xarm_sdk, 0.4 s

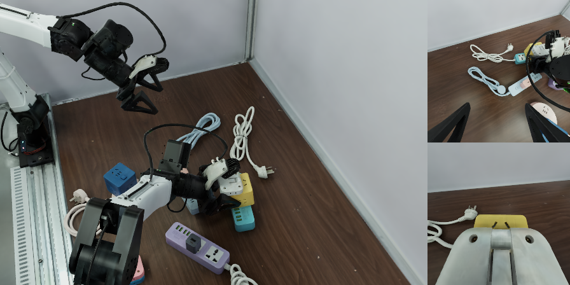R 450 -16 56, 87 -16 -46, -18 -98 0, 60. L 331 228 208, 66 -30 -69, -40 -91 1, 87. Camera 185 -572 896, 24 64 -73, 94 -35 0
right.set_servo_cartesian([450.1, -15.8, 56.5, 179.9, -62.4, -10.1])
right.set_gripper_position(544)
left.set_servo_cartesian([331.4, 228.4, 207.5, 179.1, -46.0, -23.1])
left.set_gripper_position(789)

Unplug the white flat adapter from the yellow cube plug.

right.set_servo_cartesian([433.3, -21.0, 60.2, 177.0, -63.3, -12.8])
right.set_gripper_position(176)
left.set_gripper_position(801)
